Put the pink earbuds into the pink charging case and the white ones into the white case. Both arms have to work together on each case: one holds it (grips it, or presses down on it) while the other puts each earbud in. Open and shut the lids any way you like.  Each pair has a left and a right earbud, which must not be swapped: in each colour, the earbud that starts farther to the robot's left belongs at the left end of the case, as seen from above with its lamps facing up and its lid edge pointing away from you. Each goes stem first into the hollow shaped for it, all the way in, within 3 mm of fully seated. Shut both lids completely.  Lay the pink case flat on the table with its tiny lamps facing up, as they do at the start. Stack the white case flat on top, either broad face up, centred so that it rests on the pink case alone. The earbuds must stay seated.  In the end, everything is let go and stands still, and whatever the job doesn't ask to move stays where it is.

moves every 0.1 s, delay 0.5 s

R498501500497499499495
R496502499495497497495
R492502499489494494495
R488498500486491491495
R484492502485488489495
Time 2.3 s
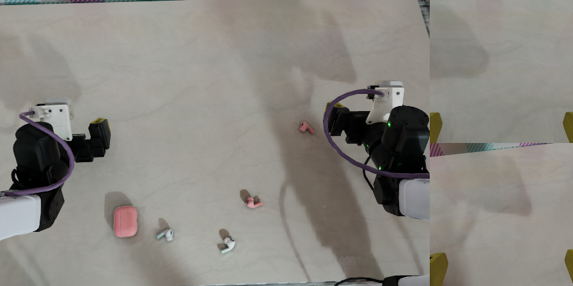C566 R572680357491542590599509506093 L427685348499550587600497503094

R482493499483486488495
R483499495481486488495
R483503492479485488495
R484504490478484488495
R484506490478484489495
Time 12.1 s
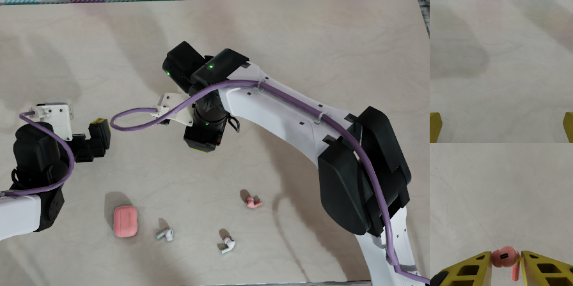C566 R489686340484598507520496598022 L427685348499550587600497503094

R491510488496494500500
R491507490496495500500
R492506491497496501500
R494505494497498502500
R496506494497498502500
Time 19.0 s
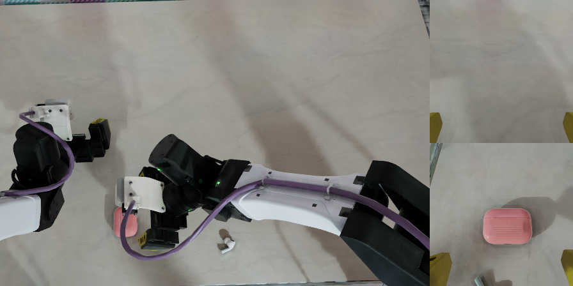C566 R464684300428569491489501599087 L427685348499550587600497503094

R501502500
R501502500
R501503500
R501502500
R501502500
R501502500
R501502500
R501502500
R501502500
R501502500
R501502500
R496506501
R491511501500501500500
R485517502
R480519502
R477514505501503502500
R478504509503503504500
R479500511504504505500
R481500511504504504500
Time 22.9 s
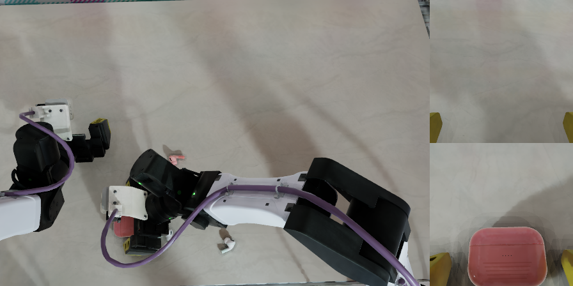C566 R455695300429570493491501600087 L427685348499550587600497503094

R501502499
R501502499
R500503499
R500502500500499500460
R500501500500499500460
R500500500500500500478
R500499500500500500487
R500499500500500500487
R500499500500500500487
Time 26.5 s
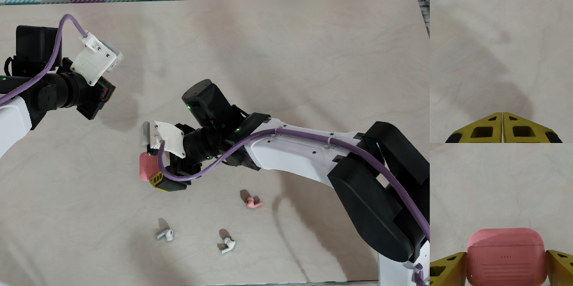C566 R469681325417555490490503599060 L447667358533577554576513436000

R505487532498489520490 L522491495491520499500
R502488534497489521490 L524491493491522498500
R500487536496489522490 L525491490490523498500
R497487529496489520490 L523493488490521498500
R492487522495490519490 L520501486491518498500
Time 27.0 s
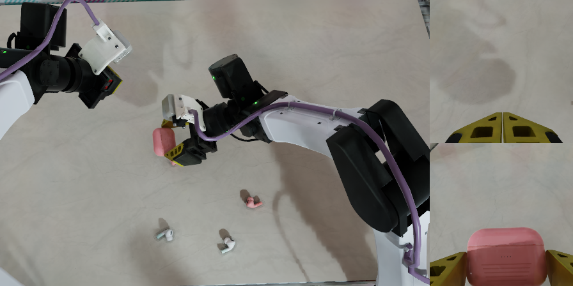C566 R472679339410540483483504598060 L452663361540580544563510423000

R490487516494490517490 L517507484491514498500
R489488515494491515490 L515510485491512498500
R492489513495493512490 L514509489493510497500
R495490510496494510490 L512506491494508497500
R499491505497495507490 L510503490495506497500
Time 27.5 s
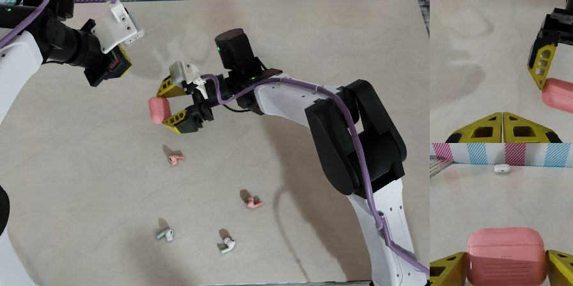C566 R469678355405518475475502597060 L459658365548582532546508411000

R499492504498496505490 L509503491496505497500
R499495503498497504490 L509504492496505498500
R498497505498497503490 L509506492496504498500
R498502506497498503490 L509508492496504498500
R498504505496498502490 L509509493496504498500
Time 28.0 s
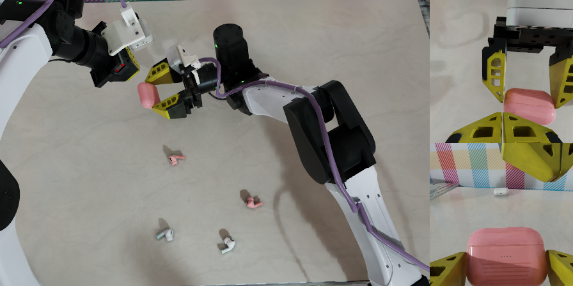C566 R464676360405503469469503595060 L461661364551583525539504408000

R497505505496498502490 L508511494496503498500
R499504502497499501490 L507510494496503498500
R500503501 L507510493495503498500
R501504499 L506511492495503498500
R501505499 L506511492495503498500
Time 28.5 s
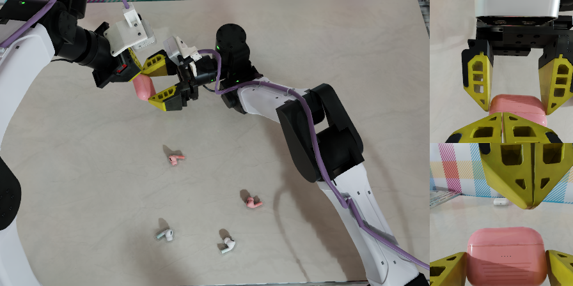C566 R462673363406497466466501594060 L462661364551582524538504407000

R500506500 L506510492495503498500
R500506500 L505509493495503498500
R500506500 L504506494496502499500
R500506500 L502503495497501499500
R500506500 L500500495
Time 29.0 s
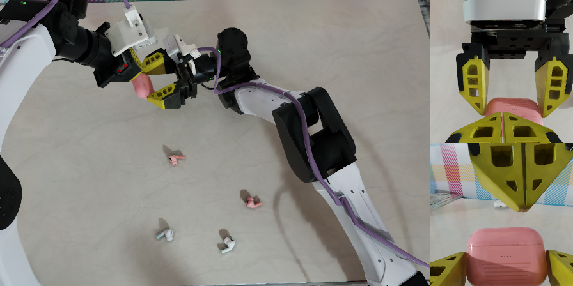C566 R461672364407495465465501594060 L463662364552582524537504407000

R500505500 L499499496
R500504500 L499500497
L499499498
hold
hold
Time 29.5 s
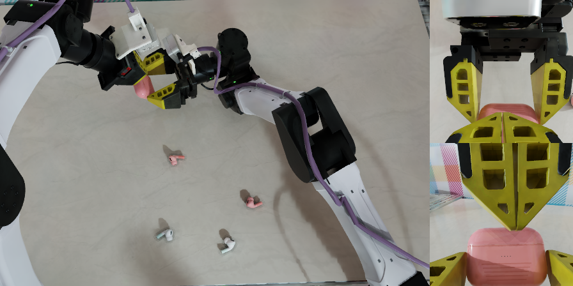C566 R462673364407495465465502593060 L464664363554582521535500406000

hold
hold
hold
hold
hold
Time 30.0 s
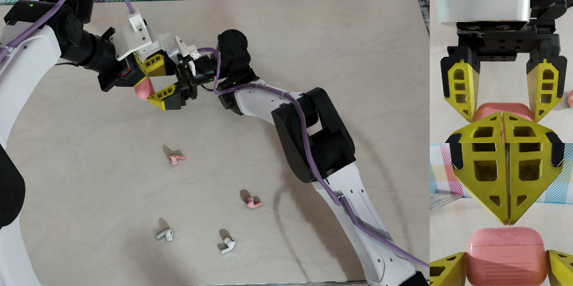C566 R462674364407495465465503593060 L464664362554582519535499406000

L500506500502501500500
L502513500
L499515500
L497509504506501500500
R501497501 L492506504506501500500
R501493501 L489504503505500501500
R501490502 L489499502504500502500
R501490502 L486498502503499502500
R501490502 L485497501503498502500
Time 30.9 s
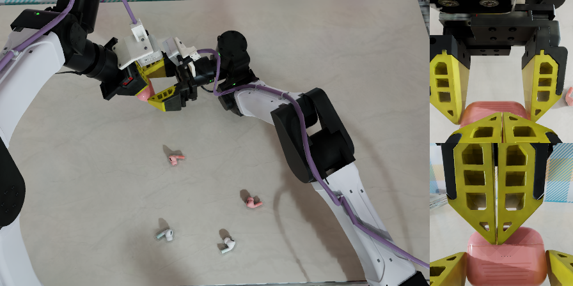C566 R461676363407496464464504593060 L465670360555582516534496406000

R501491502 L484496501503498503500
R501491502 L483495501502498503500
R500491501 L483494502502498504500
R500491501 L482493502502497504500
R500491501 L482493501502497504500
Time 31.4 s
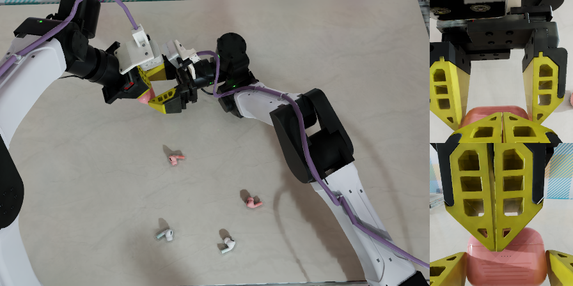C566 R461677363407496464464505593060 L465671360557581517532498405000

R500491501 L480492501502497504500
R500492501 L480491500502497504500
R500492501 L479490500502497504500
R500492501 L480489499502497504500
R500492501 L477487498501498504500
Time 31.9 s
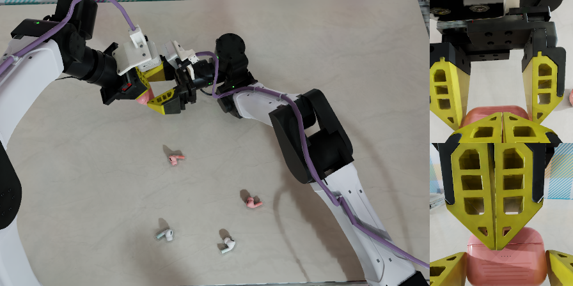C566 R461677362407496464464505593060 L464671360557580517531498405000

R500493501 L474484497501498504500
R500493501 L468484494501498504500
R500493501 L464482493502498503500
R500496501 L477482486504499502538
R500504501 L491482477506500501538
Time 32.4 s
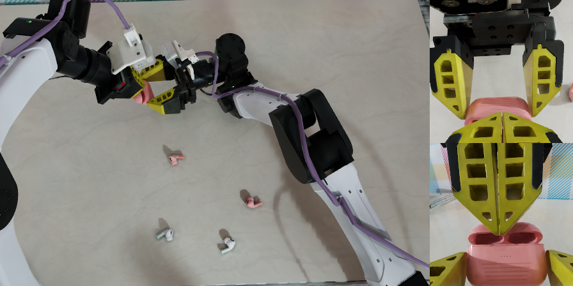C566 R461676363407496464464505593060 L462670359557580518532499405000

R500507501 L504487466506501501524
R500508501 L511487466509501500500
R500508501 L517486469511500498500
R500508501 L514485484511499498500
R500508500 L515487487511498497500
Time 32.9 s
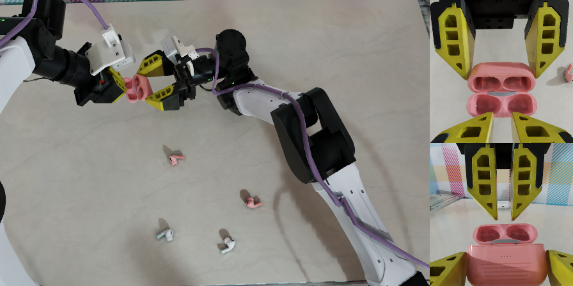C566 R461673363407495464464502593060 L453668355556581518534497406025

R501509500 L518490486511497496500
R501509500 L523493476510497495500
R500509500 L519488485510497495500
R501509500 L520487491510496494500
R501509500 L523491491510496493500
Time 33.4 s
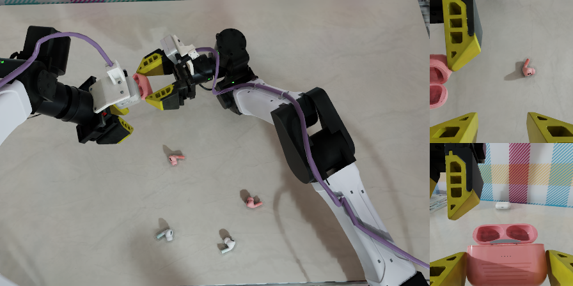C566 R461672363407495464464501593060 L458668338558580517530498405037

R500508500 L528496483509497492500
R500508500 L523492490509497493500
R500508499 L524491496510496492500
R500508499 L527492497510495490500
R500508500 L533497490509496489500
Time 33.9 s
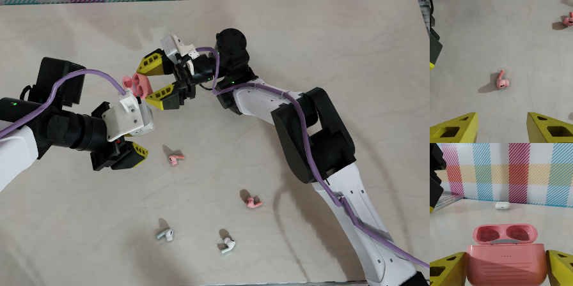C566 R461672363407495464464501593060 L467669327561577519529501404037

R500508500 L527493497509496491500
R500507499 L529491504510495489500
R500504500 L532491506510495488500
L538496500509496487500
L532493504508495488500
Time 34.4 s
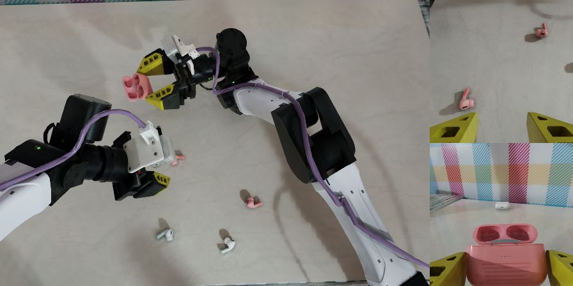C566 R461672363407495464464501593060 L477674315567572518525501403037

L532495508507495488500
L531497511506494488500
L532499509505495488500
L529497509505495488500
L525492512506495489500
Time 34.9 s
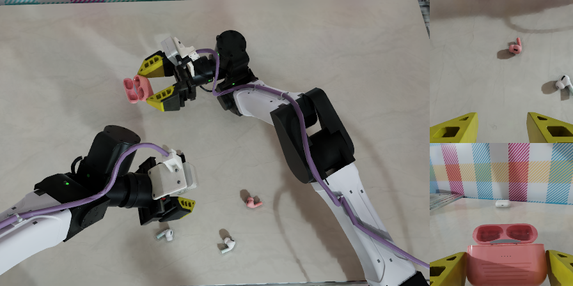C566 R461674363407495464464502593060 L489679306574565517522500402037

L520488514507495490500
L518488513507495491500
L515490512506495492500
L514493511505495493500
L513494511504495493500
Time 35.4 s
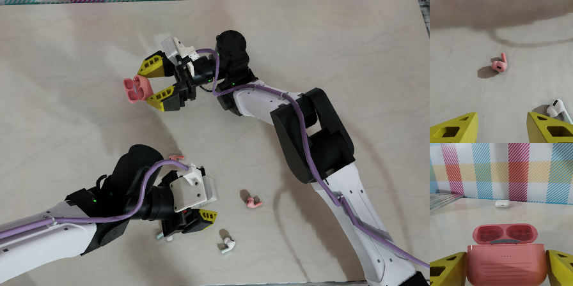C566 R461674363407495464464502593060 L499684303579559515521498402037

L513493511504495493500
L513493510504496493500
L512492511505496494500
L510491511505496495500
L508490512505495495500
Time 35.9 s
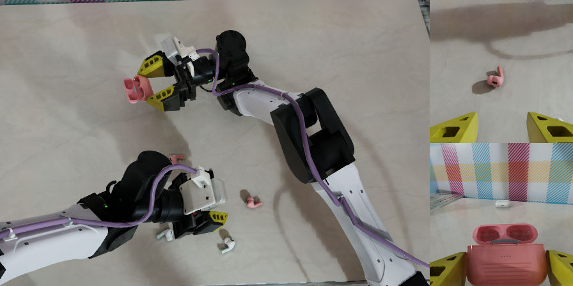C566 R461674363407495464464503593060 L503685303582555516520498402037

L506489512504495495500
L506490512504495496500
L505491512504495496500
L505491512504495496500
L505491510504496496500
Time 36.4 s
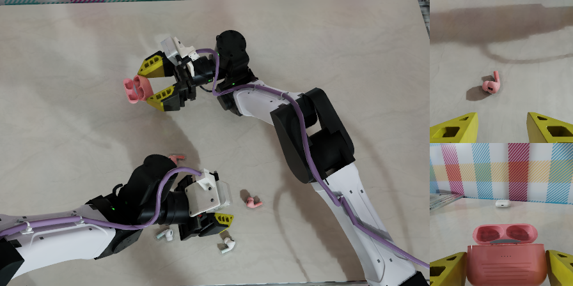C566 R461674363407495464464503593060 L506686303583553516520498402037

L504493508503497497500
L503494505502499498500
L501497502
L501498501
hold
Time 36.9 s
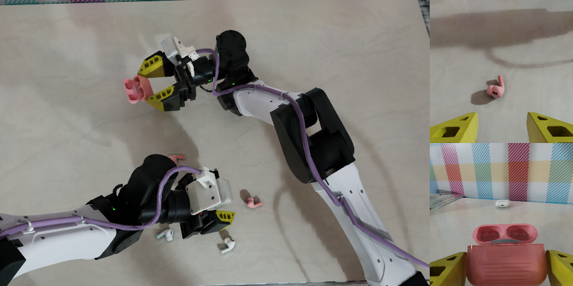C566 R461674363407495464464503593060 L506685305584551519523499403037

hold
L506504502500499500500
L512509503500497500500
L518515504500496500500
L521513507501495498500
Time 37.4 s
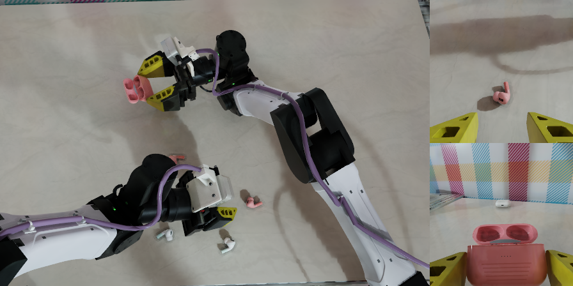C566 R461674363407495464464503593060 L507684306584550521524501403037

L521506511503495497500
L517498512504495496500
L515495511504496496500
L514496510503498496500
L512500508502499497500
L511501507
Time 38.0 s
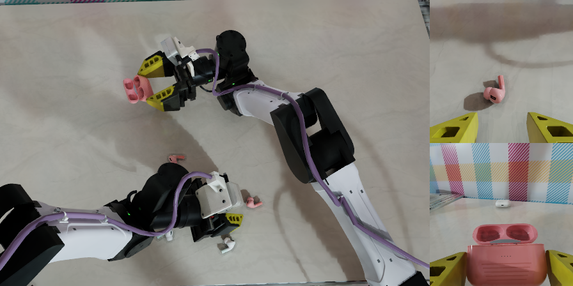C566 R461674363407495464464503593060 L511693305582553522527498404037

L510500505
L511499505
L511499505
L510498505
L508497504
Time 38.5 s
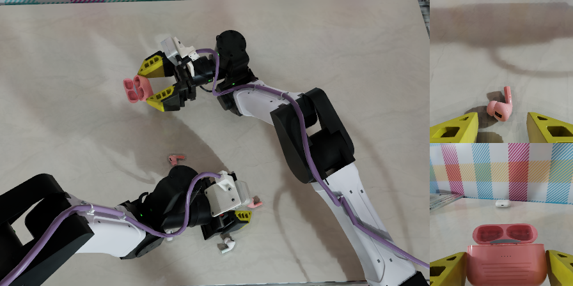C566 R461674363407495464464503593060 L515695307582551525529500404037

L506495504
L505495504
L505496504
L505496503
L503497503
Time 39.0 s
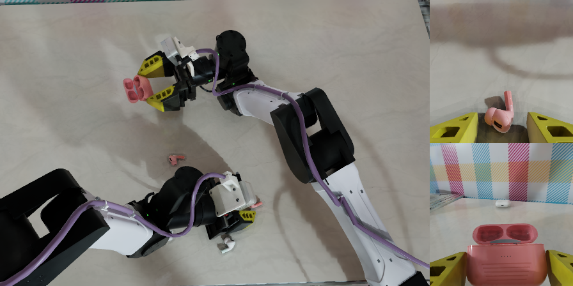C566 R461674363407495464464503593060 L517697308583551524529500404037

L502499501
hold
hold
hold
hold
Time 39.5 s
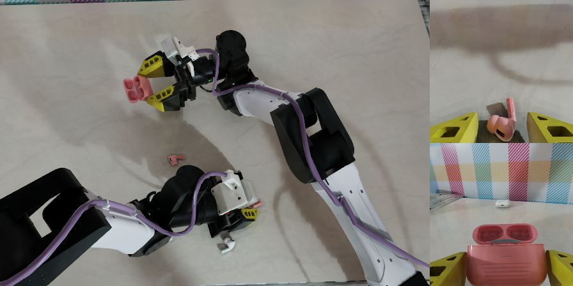C566 R461674363407495464464503593060 L518696308583550525529500404037

hold
L499500500
L499501499
hold
L499501499500499500495
L499502499500499501495
L498502499500500501495
L498502499499500501495
L498502499499500501495
